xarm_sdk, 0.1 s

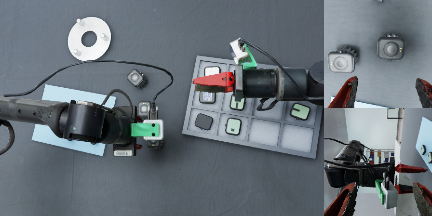R 440 -162 213, 3 100 1, 0 1 -100, 53. L 354 2 112, 0 -14 -99, -100 0 0, 58. Camera 298 -215 852, 15 21 -97, 0 -98 -21
right.set_servo_cartesian([439.6, -162.2, 212.9, -89.6, 0.0, -1.8])
right.set_gripper_position(486)
left.set_servo_cartesian([353.9, 2.1, 112.1, -179.8, -8.0, -90.0])
left.set_gripper_position(530)

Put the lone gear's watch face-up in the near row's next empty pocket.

right.set_servo_cartesian([439.5, -162.1, 212.8, -89.5, 0.0, -1.8])
right.set_gripper_position(496)
left.set_servo_cartesian([346.2, -0.2, 103.8, -180.0, -8.1, -90.9])
left.set_gripper_position(537)
